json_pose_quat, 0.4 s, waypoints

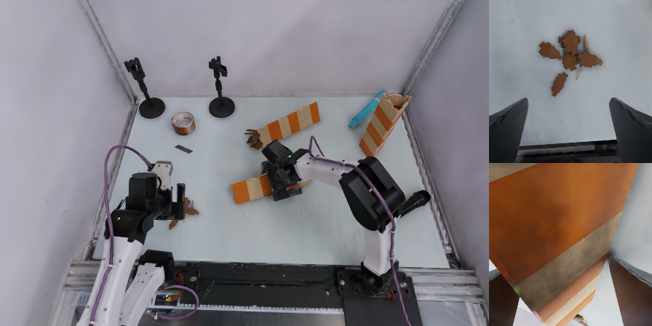R 320 -7 27, 32 12 -94, -89 -30 -34, 85. L 179 294 144, 66 -4 -75, -6 -100 0, 81. Camera -184 21 963, 53 6 -85, 4 -100 -4
{"right": {"position": [0.320, -0.007, 0.027], "rotation": [0.142, -0.802, 0.572, -0.096], "gripper": 0.085}, "left": {"position": [0.179, 0.294, 0.144], "rotation": [0.012, 0.935, -0.027, 0.355], "gripper": 0.081}}

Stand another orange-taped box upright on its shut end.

{"right": {"position": [0.317, -0.013, 0.018], "rotation": [0.140, -0.806, 0.567, -0.098], "gripper": 0.086}, "left": {"rotation": [0.011, 0.934, -0.025, 0.356], "gripper": 0.082}}
